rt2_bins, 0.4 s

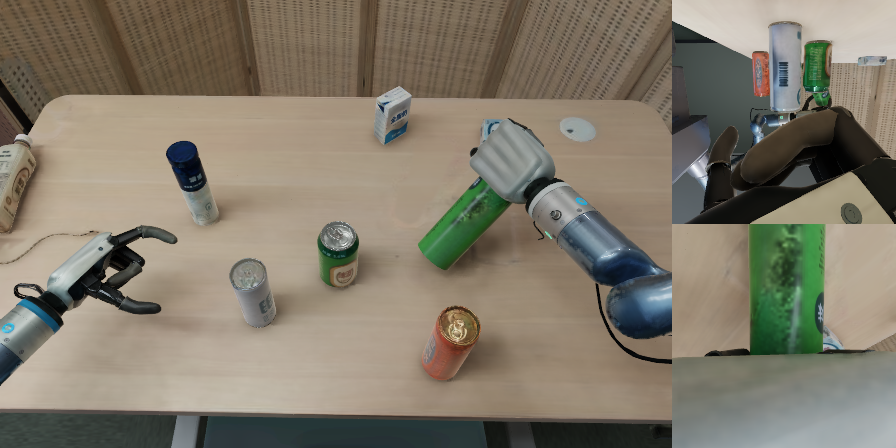R 487 -251 171, 39 -27 -88, 73 67 12, 66, tips -19 85 126, -35 140 140, -38 86 86, -49 82 73, -63 83 57. L 318 258 130, 2 -99 -11, 100 2 0, 96, tips -1 69 138, 7 157 140, 18 81 83, 34 79 73, 50 85 61. Camera 2 0 704, 58 2 -81, 3 -100 0

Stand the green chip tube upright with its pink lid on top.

0 129 139 143 87 95 149 207 128 129 127 128 128 128 128 128 128 128 128 128 128 128 128 128 128 128 128 128 128 0 128 128 128 128 128 128 128 128 128 128 128 128 128 128 128
